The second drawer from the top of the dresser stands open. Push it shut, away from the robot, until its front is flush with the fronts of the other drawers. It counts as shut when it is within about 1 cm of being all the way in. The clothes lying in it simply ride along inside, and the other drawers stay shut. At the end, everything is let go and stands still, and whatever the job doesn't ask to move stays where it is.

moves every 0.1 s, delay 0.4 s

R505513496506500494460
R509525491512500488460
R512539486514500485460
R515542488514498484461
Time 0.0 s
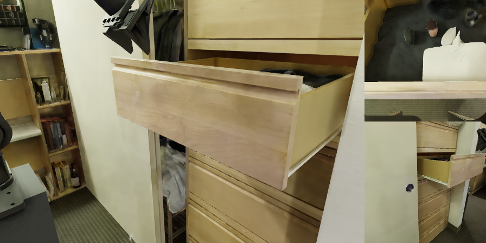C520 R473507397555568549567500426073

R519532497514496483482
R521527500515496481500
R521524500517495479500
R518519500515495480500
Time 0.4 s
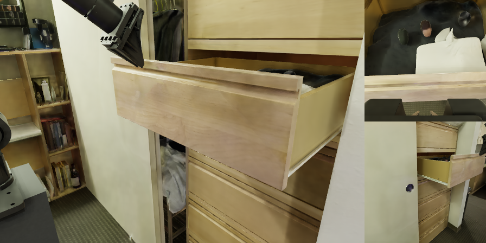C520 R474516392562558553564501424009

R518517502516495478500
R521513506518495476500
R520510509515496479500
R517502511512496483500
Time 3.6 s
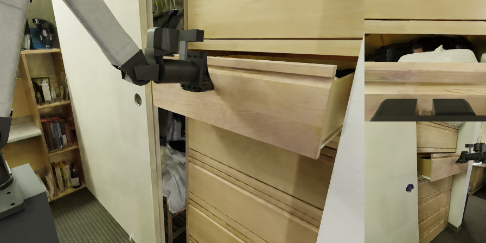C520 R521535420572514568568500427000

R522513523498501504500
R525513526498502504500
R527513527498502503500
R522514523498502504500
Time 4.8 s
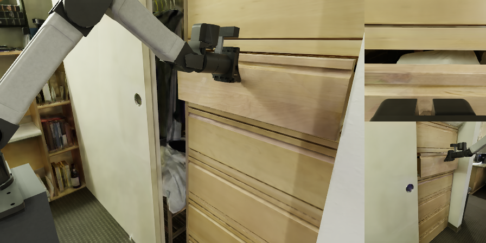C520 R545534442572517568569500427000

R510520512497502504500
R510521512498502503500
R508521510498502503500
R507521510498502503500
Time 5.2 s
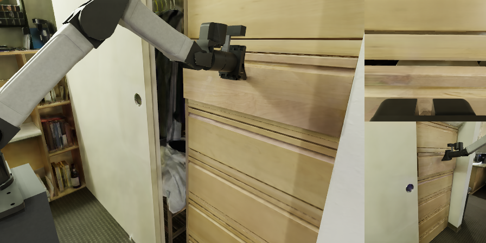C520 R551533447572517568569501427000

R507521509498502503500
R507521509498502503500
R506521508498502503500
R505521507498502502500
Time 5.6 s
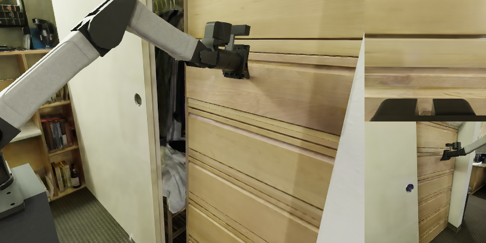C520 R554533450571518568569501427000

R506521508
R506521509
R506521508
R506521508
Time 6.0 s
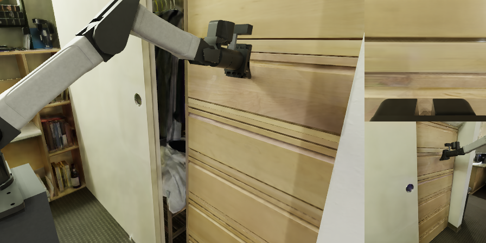C520 R555533451571520567569501427000

R506521508
R506521508
R507521508
R507521508
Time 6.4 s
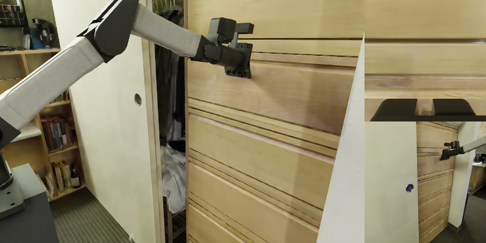C520 R555533451571523567569501427000

R506521508
R506521509502502498500
R506521508502502498500
R497521500502502498500
R487521491502502498500
R479521484501502498540
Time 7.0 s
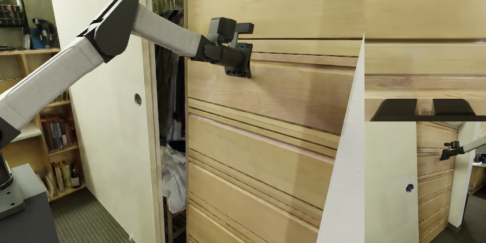C520 R555533451571523567569501427000

R475515480500501500540
R480492484502501497540
R486474488505501494540
R493469493505501493528
R494477493504501495518
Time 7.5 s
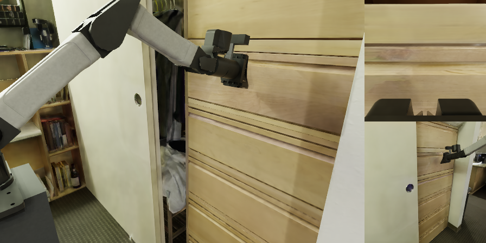C520 R551543447571526566568501427017

R492490492502501498500
R489501490
R488505491
R489503491
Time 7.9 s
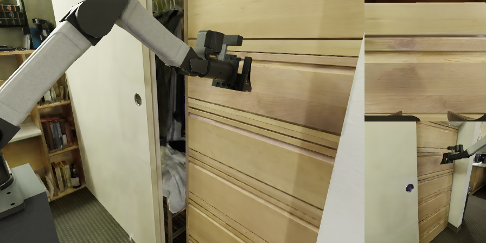C520 R546540444571522567568501427074

R489499491
R490496491
R493495493
R495496495
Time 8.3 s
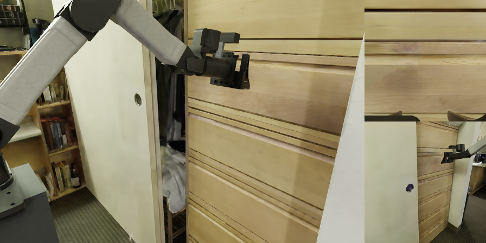C520 R544539443571521567568501427074

R496498496
R496500495
R496501495
R496501495
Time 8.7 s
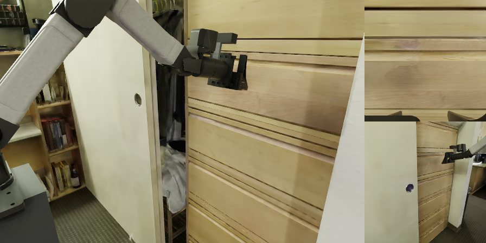C520 R543538442572521567568501427074

R497500496
R499498498
R500498498
hold
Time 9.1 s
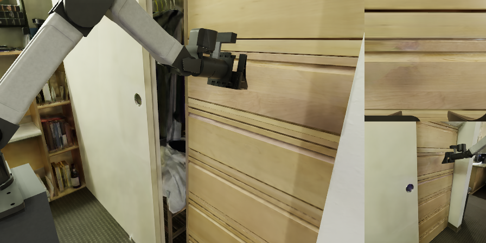C520 R542539441571521567568501427074

hold
R500502499
hold
hold
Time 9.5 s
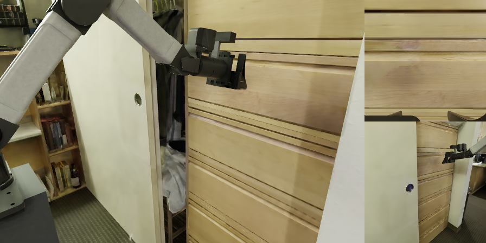C520 R541538441572521567568501427074

hold
hold
hold
hold
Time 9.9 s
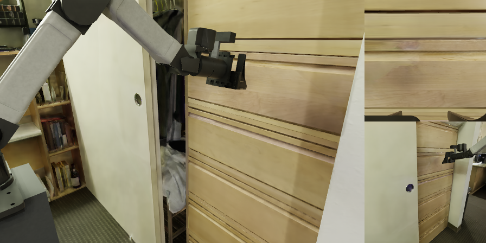C520 R541538441572521567568501427074

hold
hold
hold
hold
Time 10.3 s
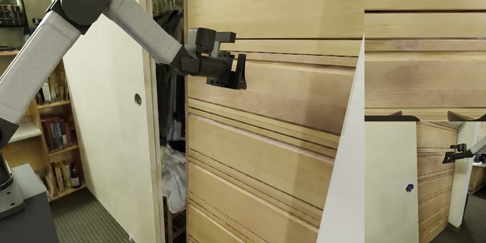C520 R541538441572521566568501426074

hold
hold
hold
hold
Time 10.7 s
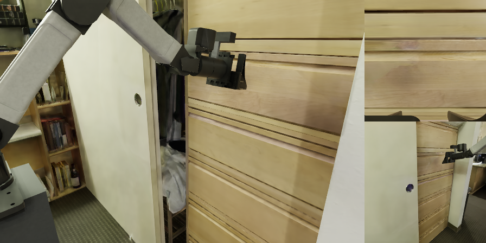C520 R541538441572521566568501426074

done
